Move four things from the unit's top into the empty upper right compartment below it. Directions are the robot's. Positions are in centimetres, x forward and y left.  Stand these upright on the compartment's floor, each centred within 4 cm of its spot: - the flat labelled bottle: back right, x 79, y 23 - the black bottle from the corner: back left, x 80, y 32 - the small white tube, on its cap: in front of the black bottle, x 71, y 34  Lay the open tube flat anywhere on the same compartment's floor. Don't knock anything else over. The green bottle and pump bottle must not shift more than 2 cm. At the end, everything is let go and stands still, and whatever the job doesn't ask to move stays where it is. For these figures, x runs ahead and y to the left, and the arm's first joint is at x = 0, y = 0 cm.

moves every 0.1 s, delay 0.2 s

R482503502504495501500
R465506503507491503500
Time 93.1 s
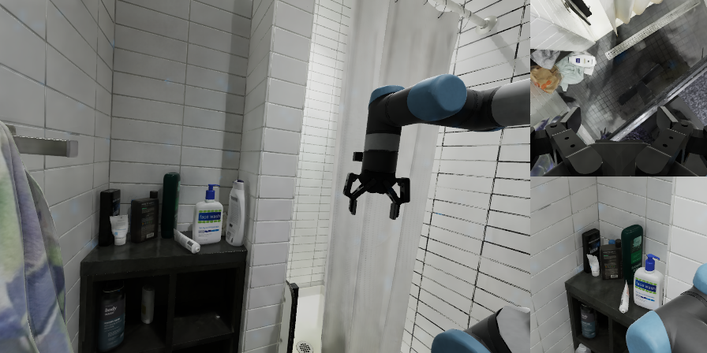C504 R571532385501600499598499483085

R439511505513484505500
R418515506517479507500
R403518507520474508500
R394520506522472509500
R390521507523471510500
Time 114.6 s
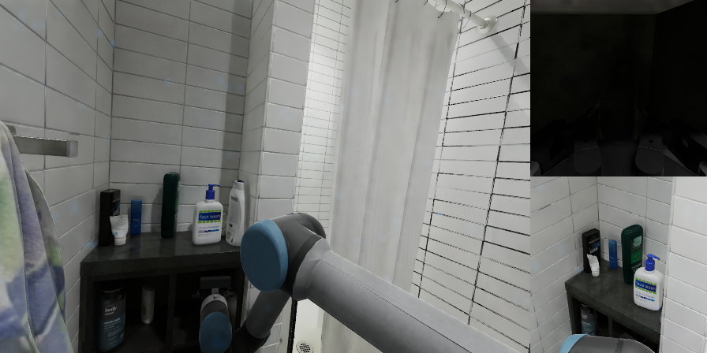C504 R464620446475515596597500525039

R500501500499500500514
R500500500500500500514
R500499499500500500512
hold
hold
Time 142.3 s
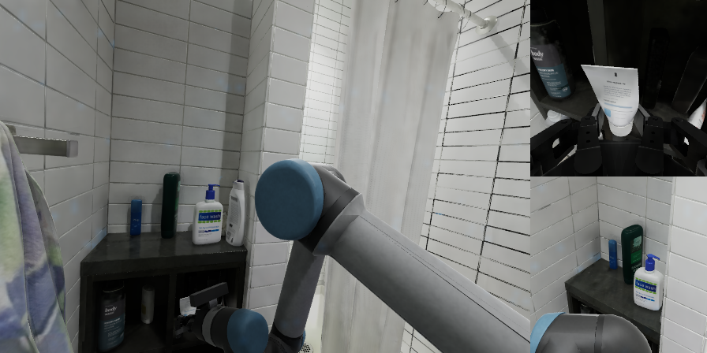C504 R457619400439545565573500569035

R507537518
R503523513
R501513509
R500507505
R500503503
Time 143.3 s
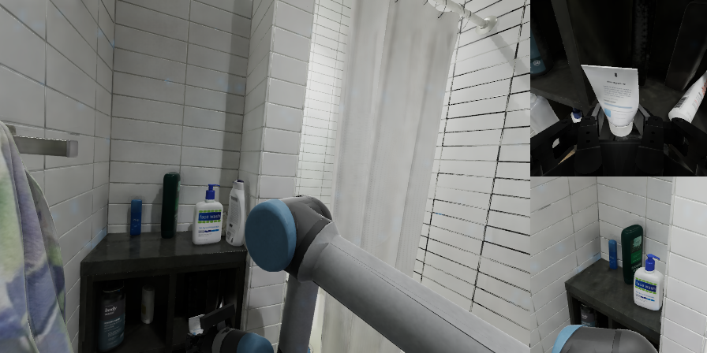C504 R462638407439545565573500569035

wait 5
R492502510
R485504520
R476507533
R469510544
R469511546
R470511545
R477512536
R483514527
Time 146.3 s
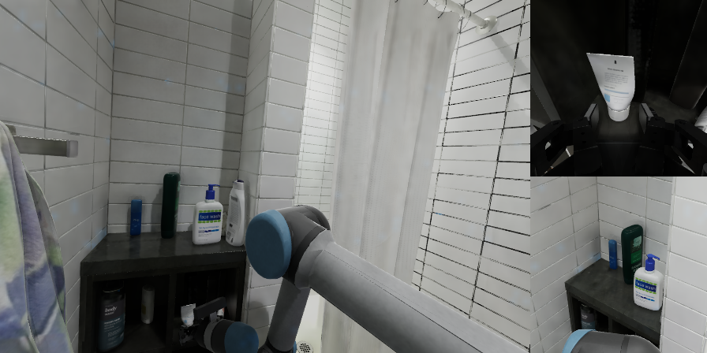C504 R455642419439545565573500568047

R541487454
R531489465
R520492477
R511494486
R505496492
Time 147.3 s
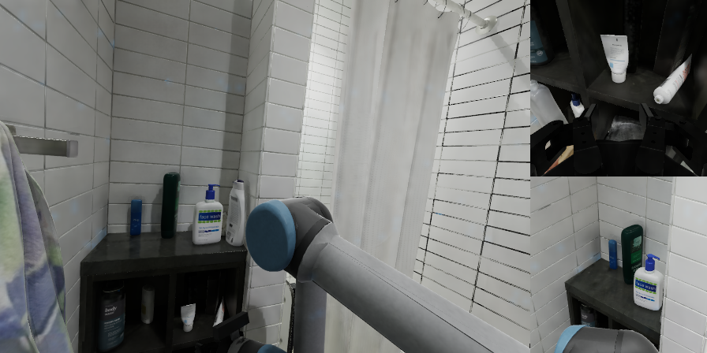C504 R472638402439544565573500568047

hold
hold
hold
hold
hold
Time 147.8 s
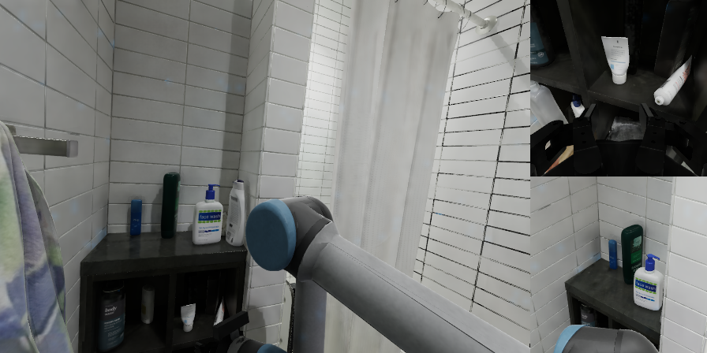C504 R471637401439544566573500568047

hold
hold
hold
hold
hold
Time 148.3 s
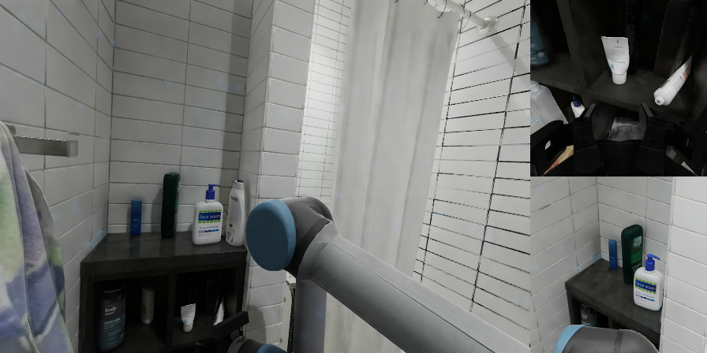C504 R471637401439544566573500568047

hold
hold
hold
hold
hold
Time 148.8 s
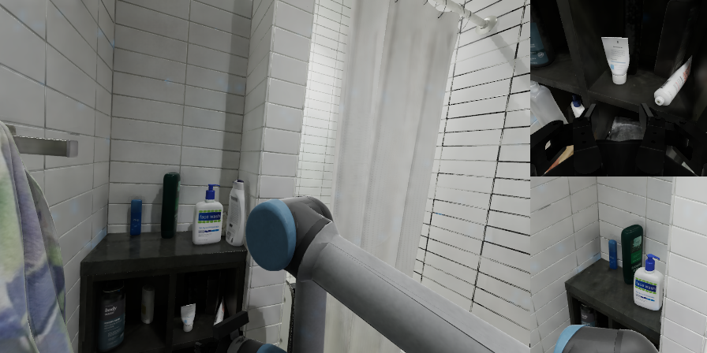C504 R471637401439544566573500568047

done
